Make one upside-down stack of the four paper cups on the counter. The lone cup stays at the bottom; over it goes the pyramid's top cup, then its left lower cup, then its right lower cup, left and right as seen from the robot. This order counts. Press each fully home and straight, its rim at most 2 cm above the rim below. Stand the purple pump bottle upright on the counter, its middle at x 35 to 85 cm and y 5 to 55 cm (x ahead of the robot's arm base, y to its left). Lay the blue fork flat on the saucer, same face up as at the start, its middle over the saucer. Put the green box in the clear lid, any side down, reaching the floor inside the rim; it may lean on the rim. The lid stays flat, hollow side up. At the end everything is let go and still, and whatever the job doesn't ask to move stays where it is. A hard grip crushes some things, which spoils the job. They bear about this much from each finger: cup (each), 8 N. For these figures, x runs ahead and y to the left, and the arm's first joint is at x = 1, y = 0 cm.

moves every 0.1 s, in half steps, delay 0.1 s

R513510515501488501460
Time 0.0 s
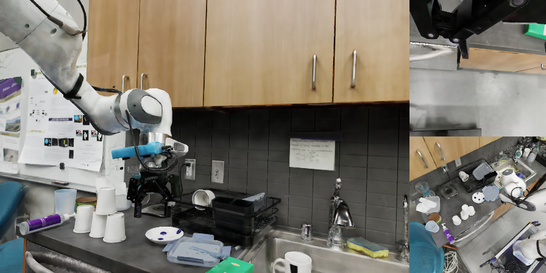C500 R467553410505596472411516542089e395449339

R525518532504476504460
R540530548507462507460
R552536559507454510460
R559540566507450510470
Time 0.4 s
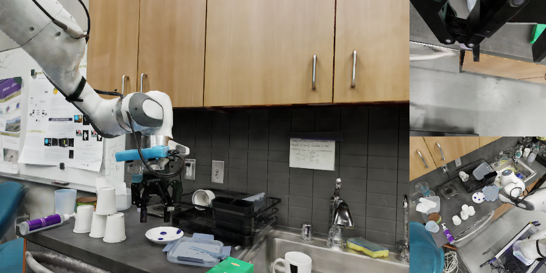C500 R470556415507597476405514528055e397449342

R563540570507448510480
R562540571509446511490
R561538573509446511500
R559538574509448514500
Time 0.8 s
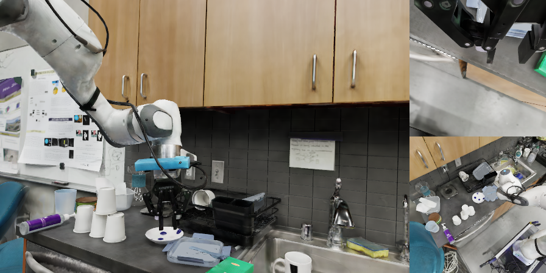C500 R478562423509598481400509502035e403450350

R561538576510448512500
R561538576510448512500
R563540576509448511500
R563540576509446511500
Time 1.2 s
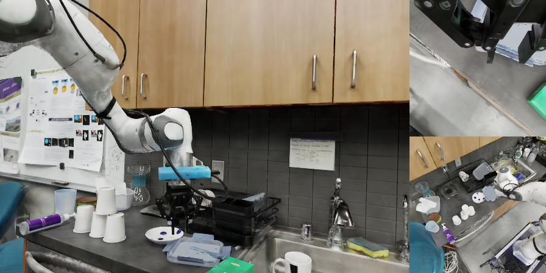C500 R485568433507599487403504476035e409452359

R563540576509446511500
R566540576510446510500
R566538573510450510500
R553528555507464507500
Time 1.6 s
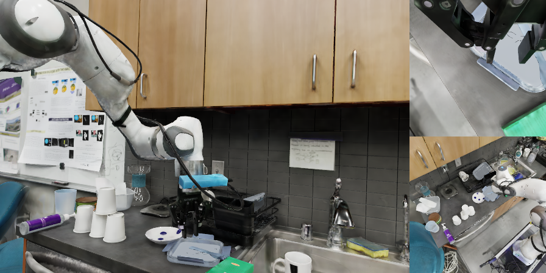C500 R492573442505600493413501451035e414456368

R548526551507468507500
R540522548507468507500
R537520548507470507500
R534518543507474507500
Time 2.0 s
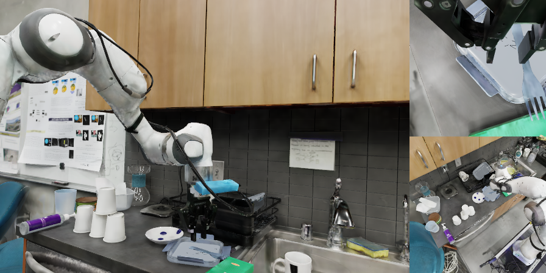C500 R497577448503600495422499438035e419460374

R530516539509480505500
R524514533507482504500
R522510529507484504500
R521508528507486504500
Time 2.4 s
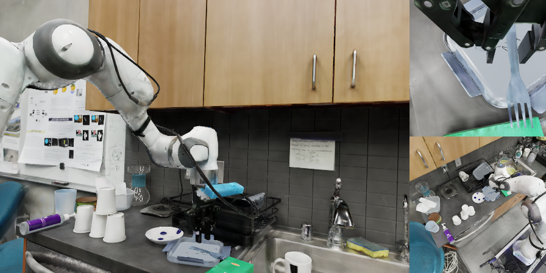C500 R500579451502600497428499431035e422462377

R521508528506486505500
R521510528506488505500
R516508523504490504500
R511506518504494504500
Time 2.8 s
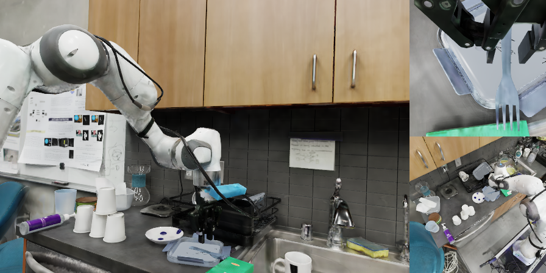C500 R502580453501600498432499427035e424464378

R506502514504496504500
R506500511504498504500
R505498510
R505498510
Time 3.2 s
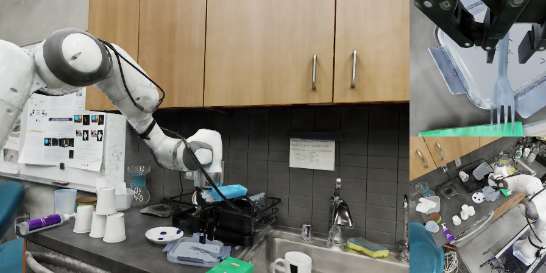C500 R502581454501600499433500426035e425465379

R504500507
R502502504
hold
hold
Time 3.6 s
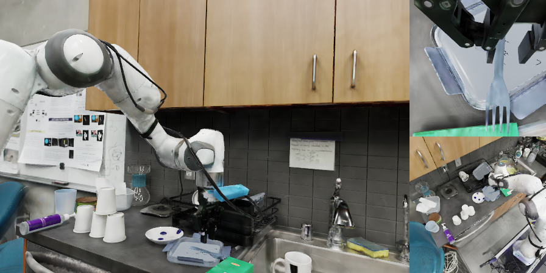C500 R503581455500600500433500426035e425465379

hold
hold
hold
hold
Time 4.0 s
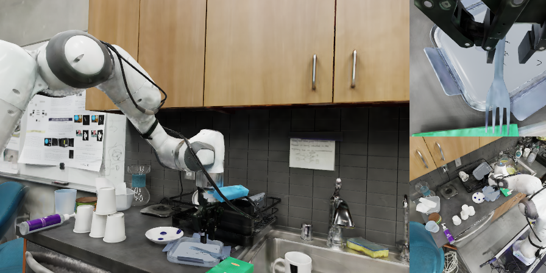C500 R503581455500600500433500426035e426465380

R501514493500508500500
R503526491500514500500
R504530490499514499500
R504534490499514499500
R504534496500512497500
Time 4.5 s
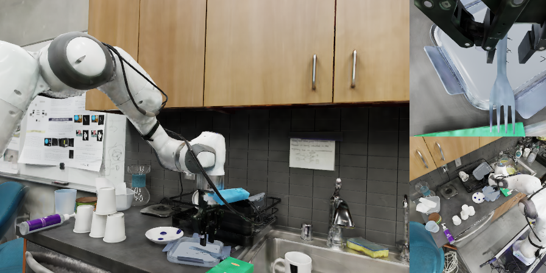C500 R503584454498600499431498428035e427466380

R506530497501510496500
R506522500503510494500
R506520500503508494500
R504520498503508494500
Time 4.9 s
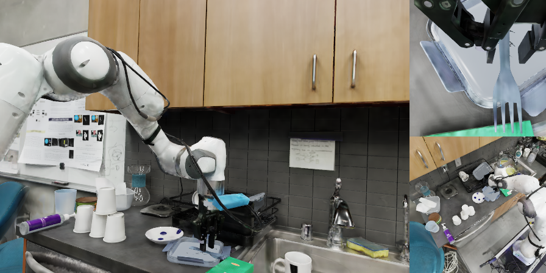C500 R503587454498600499429497429035e428467381

R503522497501506496500
R503524497501506496500
R503520497501506496500
R503514497503506494500
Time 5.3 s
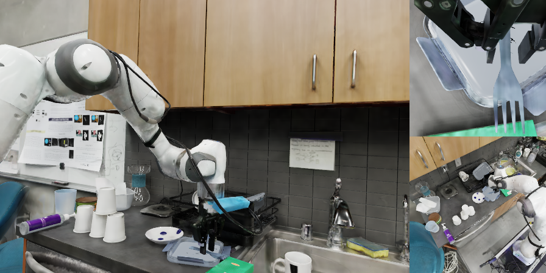C500 R503590454497600498429497430035e428468382

R503510500503506494500
R501506499503506494500
R501504499503506494500
R501504499501506496500
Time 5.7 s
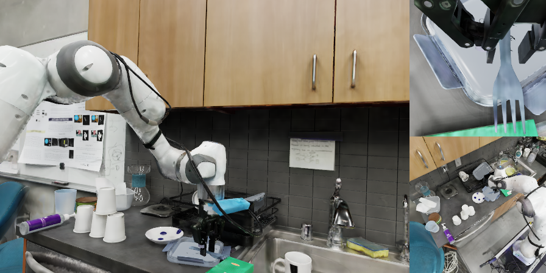C500 R504591454498600499429498430035e428469383

R498504496
R498502496
hold
R499496499
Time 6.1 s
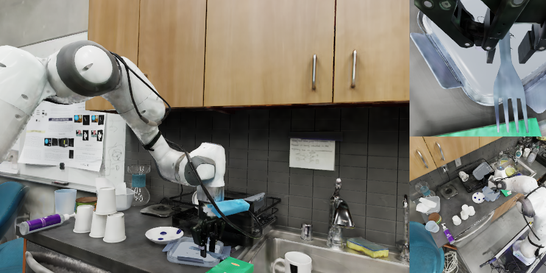C500 R504592454499600500427499432035e428469383

R499494499
R500494497
R501494496
R501494496
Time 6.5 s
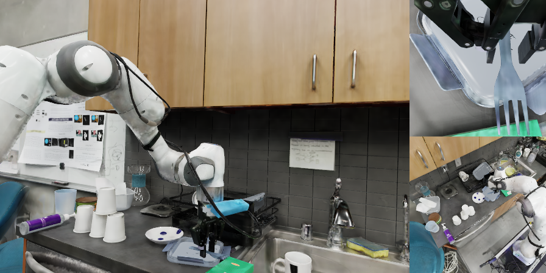C500 R503592454499600500427499432035e428468383

R501496496
R498498496
R498500496
R498500496
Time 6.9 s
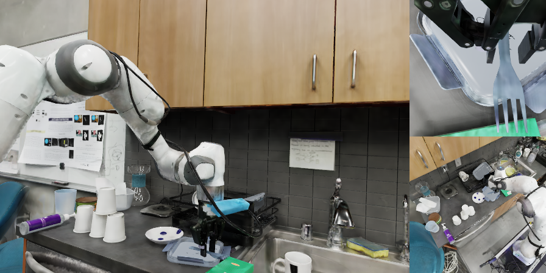C500 R504591454500600500427500432035e428468382

hold
hold
hold
hold
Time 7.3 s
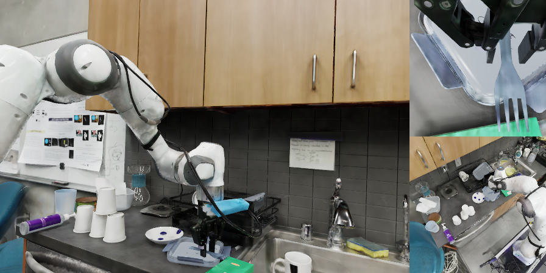C500 R504591454500600499427499431035e428468382

R500500500500500500466
R500500500500500500466
R500500500500500500469
R500500500500500500479
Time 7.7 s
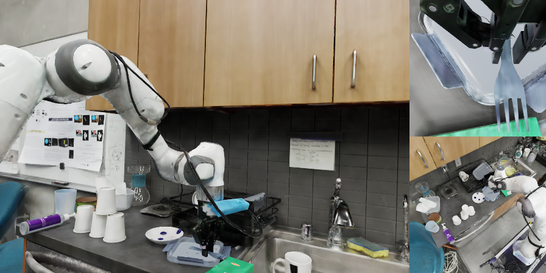C500 R504591454500600499427499431016e428468382

R500500500500500500484
R500500500500500500484
R500500500500500500484
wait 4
R495466506501502501490
R489430512501506501490
R467424529504520501490
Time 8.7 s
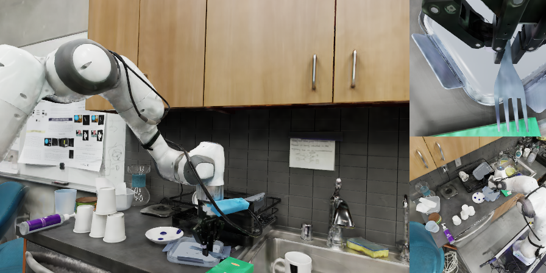C500 R503589454500600500427500432016e427467381

R448428547506532503490
R451454544504530501490
R441482549504534504490
R434502550504540504490
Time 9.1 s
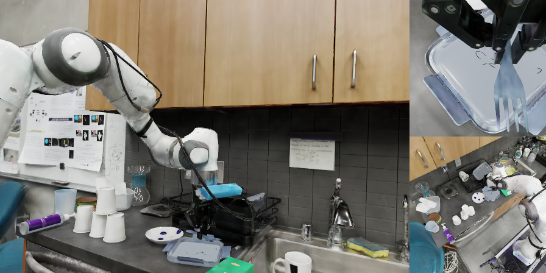C500 R497579461500600502418502443016e423464380

R449508537504532504490
R445508544507536504490
R442504553510542504490
R455502545510534504490
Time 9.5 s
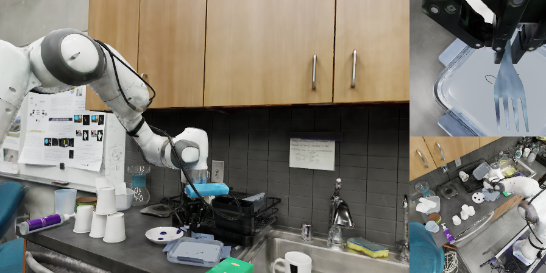C500 R488580466500600502409501459016e420464381

R445502553511536502490
R438502557511542502490
R451502547511534502490
R444502551510536504490
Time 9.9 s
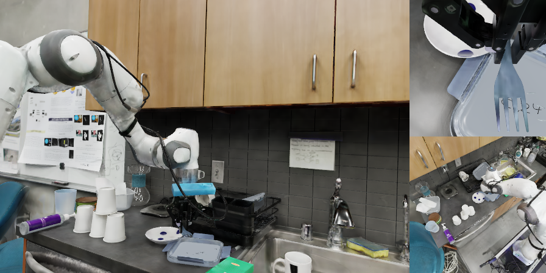C500 R480580473500600505403502475016e417463382

R440502556512542505490
R455502545510534504490
R449504548510534504490
R451504547510534504490
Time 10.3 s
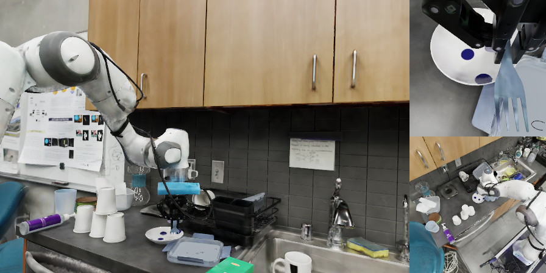C500 R473580478501600507400502492016e415463383

R456504544510532504490
R460512540510528504490
R469520534509524503490
R480520525509518503490
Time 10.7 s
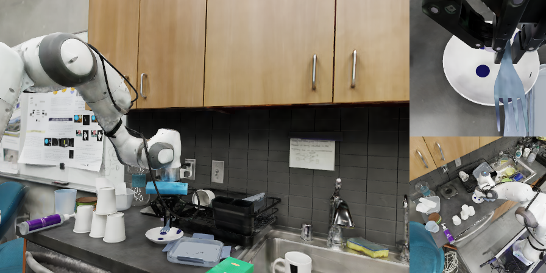C500 R466581483502599510400501506016e413463384

R488526522506512503490
R494528519506508503490
R496530519506506503490
R498526520506506503490
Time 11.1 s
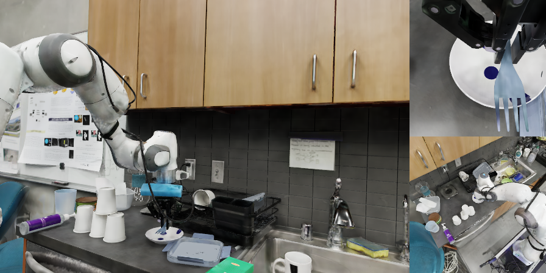C500 R465583484502599511400501509016e412463384

R499528518504504501490
R501530520504504501490
R501532520
R501532520
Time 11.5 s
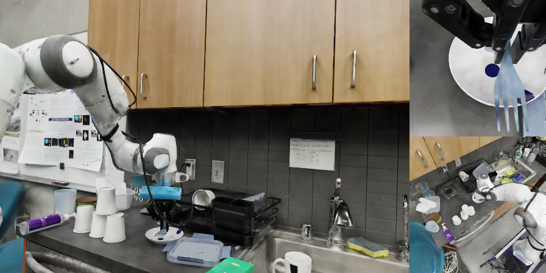C500 R465585484502599511401501510016e412464385

R501528520
R499522518
R499516518504502504490
R499514518504502504490
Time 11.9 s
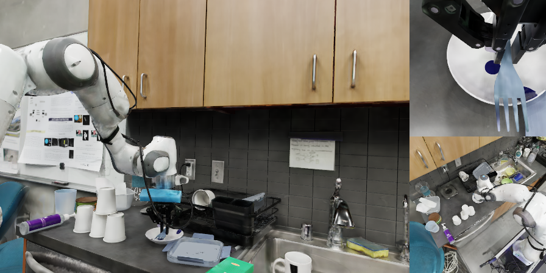C500 R465587484503599511401502510016e413465386

R499512518504502504490
R499512518
R502512518
R502510515
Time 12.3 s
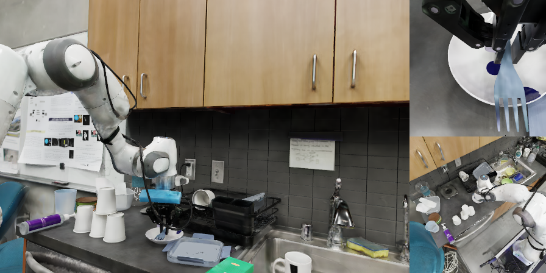C500 R464587484502599512401500512016e413465387

R505506513
R505500510
R504498504
hold
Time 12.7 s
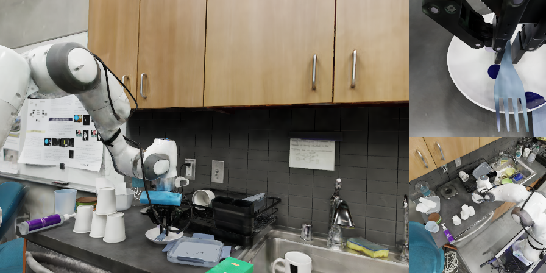C500 R465588486501599513401500512016e413466388

hold
hold
R497498497
R497498497
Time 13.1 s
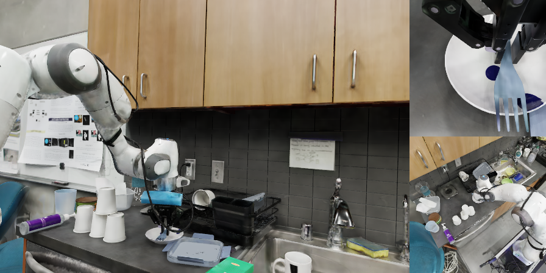C500 R465588486501599513401500511016e414466388

R497498497
R498498496
R498498496
R498498496
R498498496500500500518
R498498496500500500518
R498498496500500500518
R498498496500500500510
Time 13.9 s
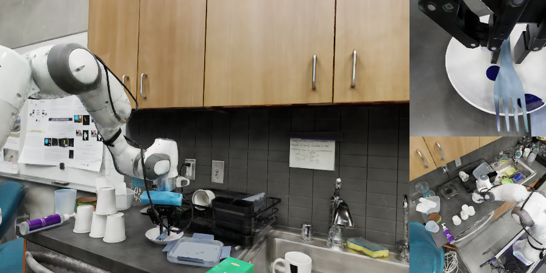C500 R465588486501599513401500511034e414466388

R498498496
R498498496
R498498496
R498498496
R498498496
R498498496
R498498496
R501464487499502499500
R505430477497504500500
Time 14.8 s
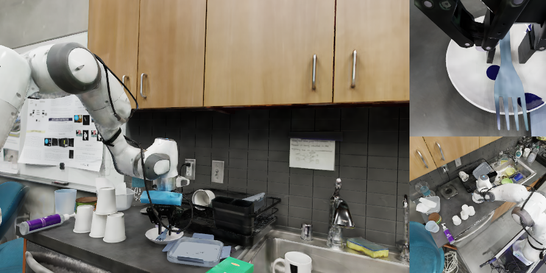C500 R465588486501599513401500511035e413465387

R527428457494510500500
R547440438492516500500
R565464424489520500500
R553486440489518498500
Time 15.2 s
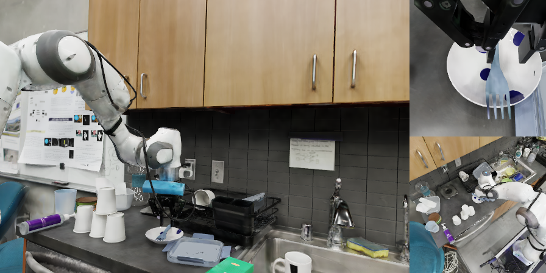C500 R469578479499599511401497515035e413462382

R555500442489518498500
R555504442487520496500
R563504436487522496500
R552500447490518496500
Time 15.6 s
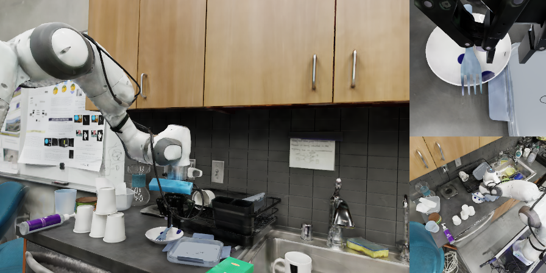C500 R477578471499600506403497523035e414461379

R558500444490518496540
R559500440490520496540
R567500431490522496540
R553500446491518497540
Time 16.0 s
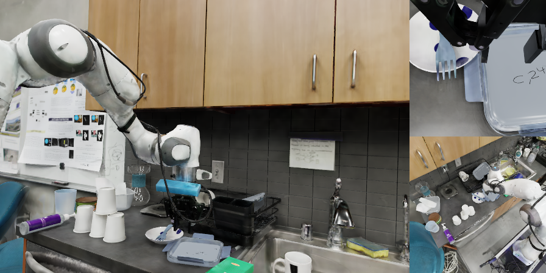C500 R485578462498600504405497531057e416461378

R558502444493518496532
R559506443493518496522
R566508435493518496512
R552508447494516495500
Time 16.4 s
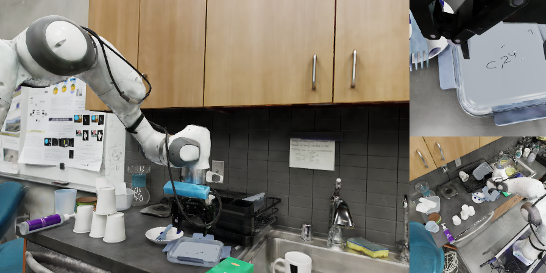C500 R493578453498600502408497538089e418460376

R556508446496516496500
R560510444496516496500
R569512438497518494500
R556512451497514494500
